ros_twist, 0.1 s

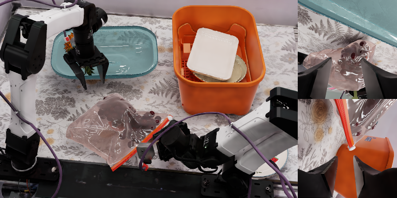R 156 -106 71, 73 51 -44, 36 26 90, 31. L 282 157 105, -8 -1 -100, 59 -80 -4, 54. Camera -694 -139 1145, 66 8 -74, 12 -99 0

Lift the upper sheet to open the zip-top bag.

right_twist: {linear: {x: 0.000, y: 0.000, z: 0.000}, angular: {x: 0.00, y: 0.00, z: 0.00}}
right_gripper: {position: 0.030}
left_twist: {linear: {x: -0.001, y: 0.001, z: -0.003}, angular: {x: 0.00, y: 0.00, z: 0.00}}
left_gripper: {position: 0.053}
